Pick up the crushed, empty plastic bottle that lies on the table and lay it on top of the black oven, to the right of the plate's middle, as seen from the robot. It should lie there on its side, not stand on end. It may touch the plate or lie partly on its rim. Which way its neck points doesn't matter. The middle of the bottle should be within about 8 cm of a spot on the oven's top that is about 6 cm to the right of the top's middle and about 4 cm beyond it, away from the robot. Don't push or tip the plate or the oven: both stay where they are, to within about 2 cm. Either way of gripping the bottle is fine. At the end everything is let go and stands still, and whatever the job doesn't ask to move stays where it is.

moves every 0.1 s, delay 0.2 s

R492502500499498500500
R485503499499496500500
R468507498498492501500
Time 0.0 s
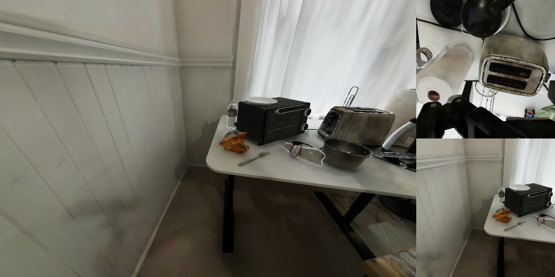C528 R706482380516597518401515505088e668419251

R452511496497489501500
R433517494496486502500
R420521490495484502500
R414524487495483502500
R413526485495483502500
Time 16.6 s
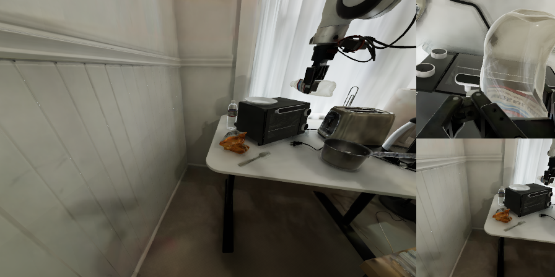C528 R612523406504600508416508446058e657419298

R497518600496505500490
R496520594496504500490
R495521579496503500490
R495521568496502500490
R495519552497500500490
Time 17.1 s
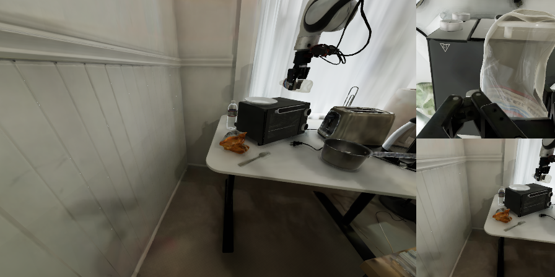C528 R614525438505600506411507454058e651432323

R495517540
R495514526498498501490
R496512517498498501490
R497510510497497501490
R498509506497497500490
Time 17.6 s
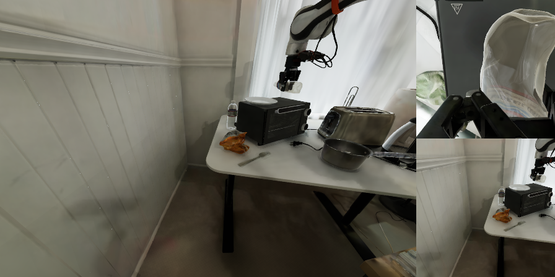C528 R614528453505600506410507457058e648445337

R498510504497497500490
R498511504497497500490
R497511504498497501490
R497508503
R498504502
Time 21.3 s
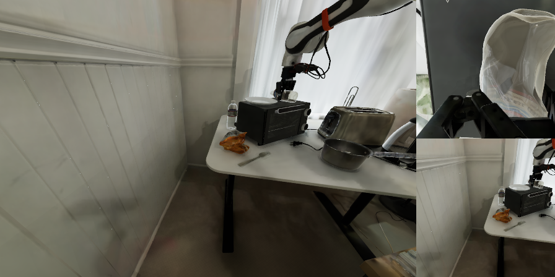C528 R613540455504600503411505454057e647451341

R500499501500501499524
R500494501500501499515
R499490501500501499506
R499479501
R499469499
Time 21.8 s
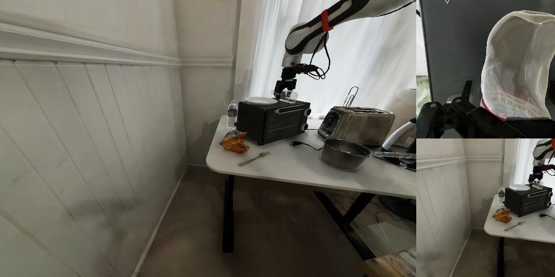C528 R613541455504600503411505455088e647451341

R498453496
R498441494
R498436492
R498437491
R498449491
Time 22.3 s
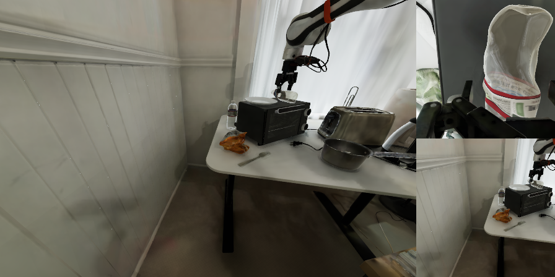C528 R612530457504600504411505455088e647450341

R499460492
R499476493
R500487494
R500493494
R500495494
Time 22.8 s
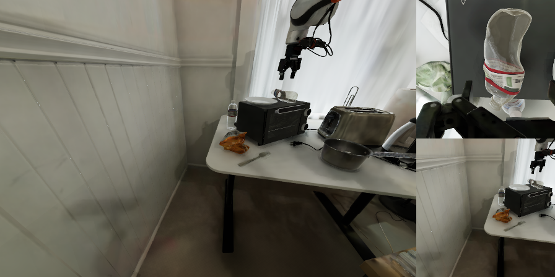C528 R612515456504600505411506455088e646448339

R499496495
R499496497
R499498498
hold
hold
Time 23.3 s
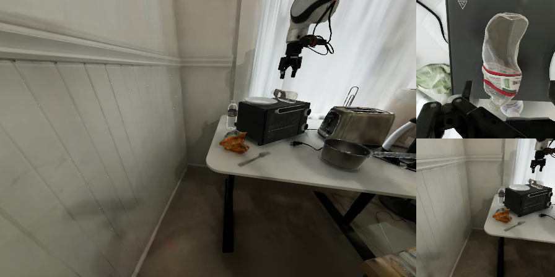C528 R612513454505600503411506455088e646448339

hold
hold
hold
hold
hold
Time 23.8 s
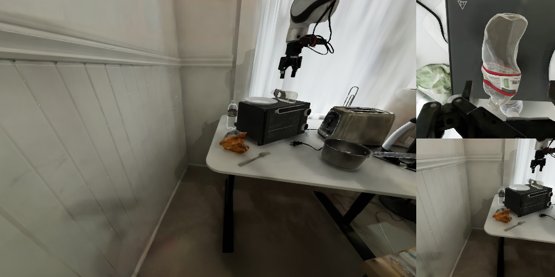C528 R612513454505600503411506455088e646448339

hold
hold
hold
hold
hold
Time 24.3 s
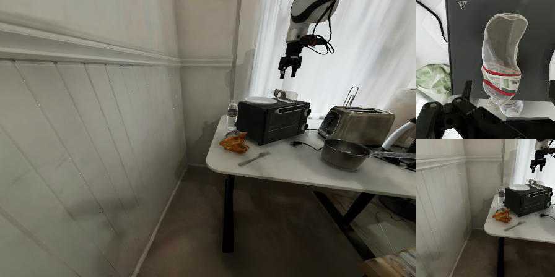C528 R612513454505600503411506455088e646448339

hold
hold
hold
hold
hold
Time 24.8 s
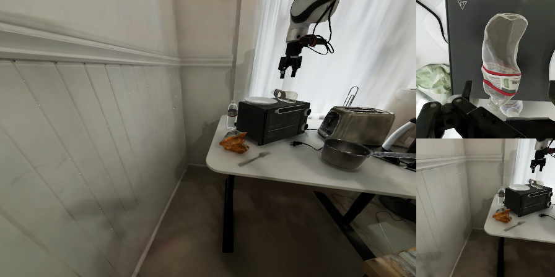C528 R612513454505600503411506455088e646448339

done
